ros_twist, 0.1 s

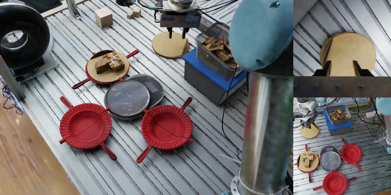R 649 -209 74, 0 0 -100, 64 77 0, 43. Camera 141 399 729, 44 -39 -81, -65 -76 2

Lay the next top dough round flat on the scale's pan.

twist: {linear: {x: -0.058, y: -0.064, z: -0.013}, angular: {x: 0.01, y: 0.02, z: -0.67}}
gripper: {position: 0.044}
